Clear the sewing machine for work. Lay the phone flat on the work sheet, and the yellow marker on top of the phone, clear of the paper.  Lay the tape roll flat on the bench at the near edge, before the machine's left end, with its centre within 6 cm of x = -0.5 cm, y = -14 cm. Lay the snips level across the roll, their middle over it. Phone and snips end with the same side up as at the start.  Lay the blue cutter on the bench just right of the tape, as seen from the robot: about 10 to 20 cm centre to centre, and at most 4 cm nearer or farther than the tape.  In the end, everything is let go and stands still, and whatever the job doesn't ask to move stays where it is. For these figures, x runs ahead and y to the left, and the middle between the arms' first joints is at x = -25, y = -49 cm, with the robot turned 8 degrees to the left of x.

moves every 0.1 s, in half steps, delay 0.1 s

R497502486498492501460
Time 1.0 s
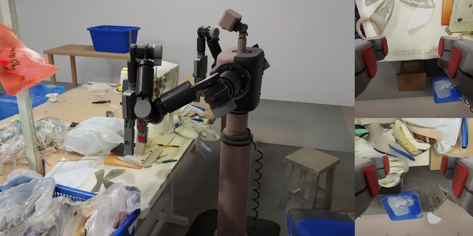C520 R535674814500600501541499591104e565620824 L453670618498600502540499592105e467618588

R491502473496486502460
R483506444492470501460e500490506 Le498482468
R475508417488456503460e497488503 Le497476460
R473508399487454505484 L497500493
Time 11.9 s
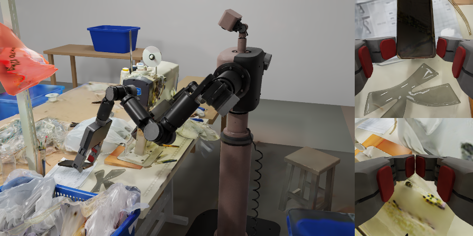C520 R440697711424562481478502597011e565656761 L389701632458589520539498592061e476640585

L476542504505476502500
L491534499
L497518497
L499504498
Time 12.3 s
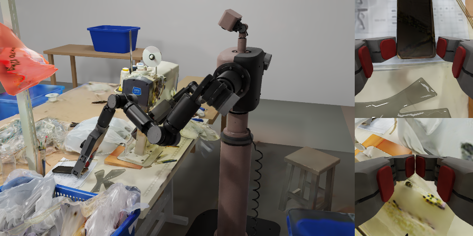C520 R440697711424562481478502597011e565656761 L385709634454587516526495597061e479644589

hold
hold
hold
R513496501501498497500 L500500500498500501540
R526492505502496495500 L500498500500500500540
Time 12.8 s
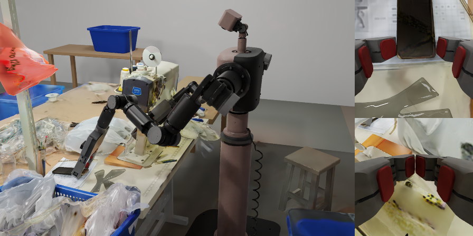C520 R440697711424563481478502597011e565656761 L384709633454588516525496597069e479644589

R554482506506488489500 L500496500500500500529
R580476510513482484500 L500496500500500500515
R605464508516474481500e464474543 L506486500500500500506
R626460511519466477500e449458554 L510474498
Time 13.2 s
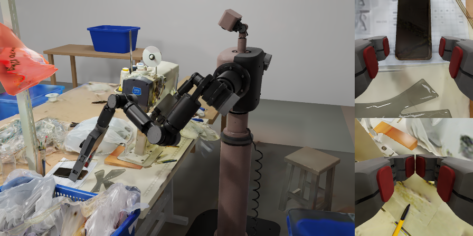C520 R455693712434571478467499594011e563655763 L384708633454587516526496597106e479644589

R631458517527456480500 L536462503497508499500
R631458513528448484500 L561456507494516496500
R631460519532436489500e454438551 L593472520489528494500
R631460530536426492500e448418578 L615488533485540491500
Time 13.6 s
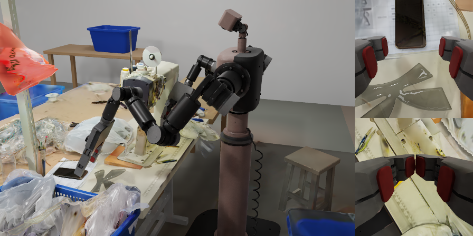C520 R484686715455585473435489575011e554645772 L394700634457589517533499594106e478644589

R627468556531434491500 L623496536485542489500
R622472560520444490500 L623494536487540490500
R603476583499500477500 L624496539488538492500
R584476608487552462500e516490559 L623496540490536491500e501504523
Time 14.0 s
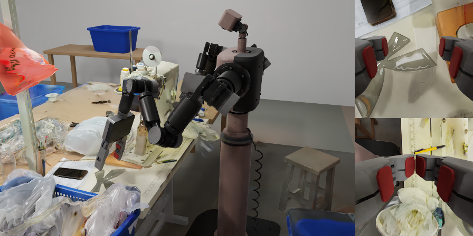C520 R512679726475593473410487541011e547630790 L420699641469593518560505580106e479645591

R555482596481578458500e523506545 L621498547492530490500e503506533
R530486587479594459500 L619498548492524492500
R517492584480598463500 L619500557495514493500
R510494582481600465500 L617502562497504493500
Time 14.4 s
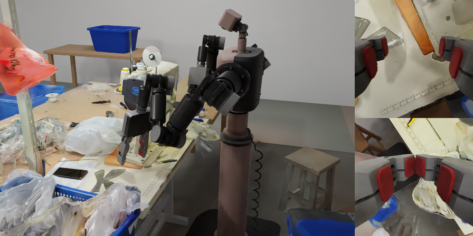C520 R523676746487595471451519585011e552629803 L447699650479596517575505566106e481647600

R510498582480600467500 L611500571502492490500
R510500582480600467500 L607500577506484489500
R514502585479600465500 L602502585508476488500
R513504590477600466500 L596502592511470489500
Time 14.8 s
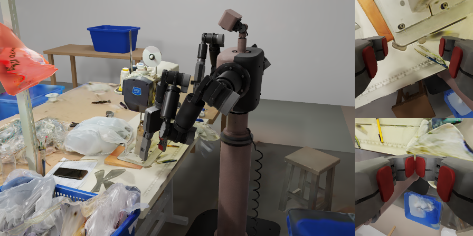C520 R525675763487593467530536588011e562630815 L470699665485597518568497573106e489650617

R513508590477598466500 L581500603512464486500
R513512590479596465500 L570500612512462486500
R512516586483592464500 L547502619509464490500
R512520582485590463500 L527502623505468491500e510454554
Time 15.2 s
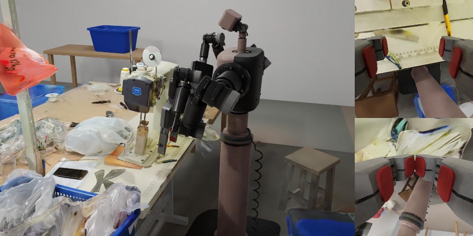C520 R527677782485591462588530537011e575632825 L486700688489597522545485588106e500649632

R511522578488588460500 L506500608500478496500e490442545
R509522574490586459500 L488498592499488503500
R508520572490584459500 L488498561499492503500
R505512543495546476500e508488510 L495498524e486474508
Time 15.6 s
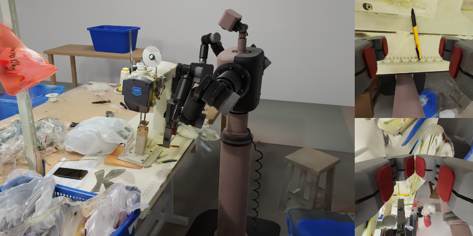C520 R530682798488592463595500470011e581631830 L488700710488597521531484593106e501639641

R504512542495546476500 L496498517e482478503
R507516553492562471500 L494500511
R508516555494560470500 L497498503
R506510536496540480500
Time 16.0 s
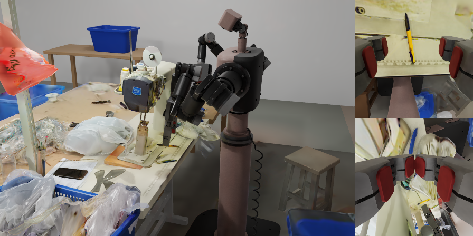C520 R531685809492592463573480435011e583628832 L487700713488597521530484594106e499636643

R504506520497524488500
R502504510500512494500
Le490494498
Le490494498
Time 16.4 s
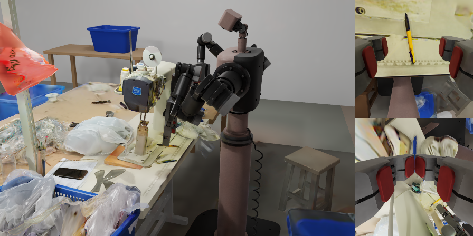C520 R531686813493593463559474424011e582626832 L487700713488597521530484594106e499635643

hold
hold
hold
L498512501499500503460
L494522502500502506460
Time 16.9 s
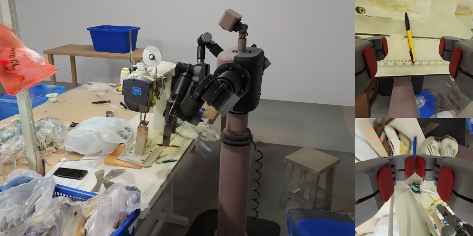C520 R531686813493593463559474424011e582626832 L487700713488597521530484594085e498635642

L494530500500502506460
L494534500500502506461
L494536500499502507495
L496538500499504507500
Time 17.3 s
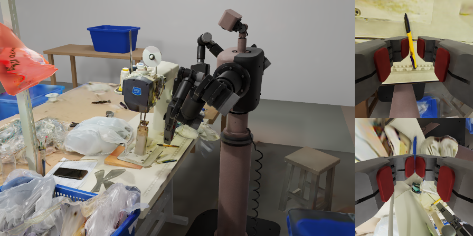C520 R531686813493593463559474424011e582626832 L486705713484596521532485594023e499638641

L499526492495512504500
L497516482490520502500
L491508478487524501500
L491504473486526502500
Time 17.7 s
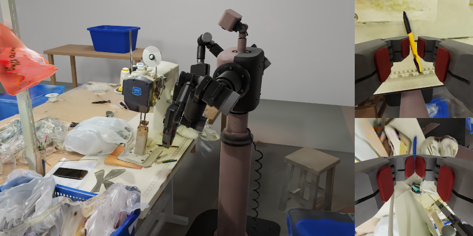C520 R531686813493593463559474424011e582626832 L484711712481596520541490591022e503643640

L491502478487522501500
L493500483491516499500
L496500491496508500500
hold
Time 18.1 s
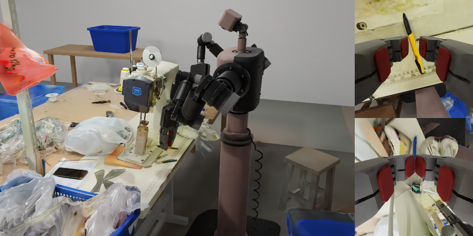C520 R531686813493593463559474424011e582626832 L483711708484598514556498583027e499639640

hold
hold
hold
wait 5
L500506500500500500484
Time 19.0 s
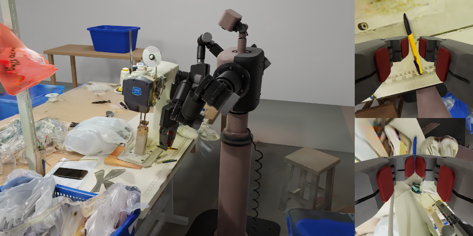C520 R531686813493593463559474424011e582626832 L483711707484598513556498583026e499639640

L500512500500500500485
L500508500
hold
hold
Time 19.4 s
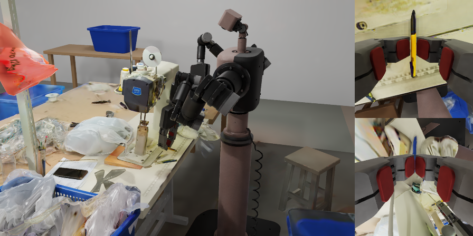C520 R531686813493593463559474424011e582626832 L482713707484598513556498583009e499640640

hold
L502490499
L504478498
L509458490505502507500
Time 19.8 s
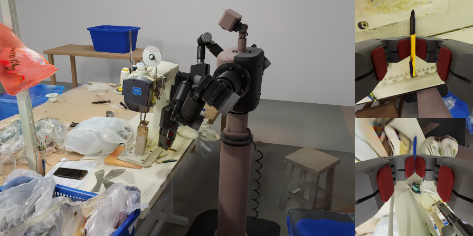C520 R531686813493593463559474424011e582626832 L482712706483598513556499583009e500640640

L517444484508504510500
L514456488507504506500
L510470494505502502500
L502486495
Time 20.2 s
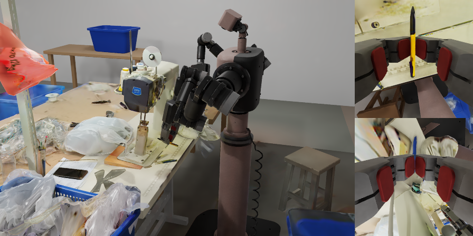C520 R531686813493593463559474424011e582626832 L485702704479596517558498581009e503642641

L503496501
hold
hold
R500500500500500500540 L501500487502498499500
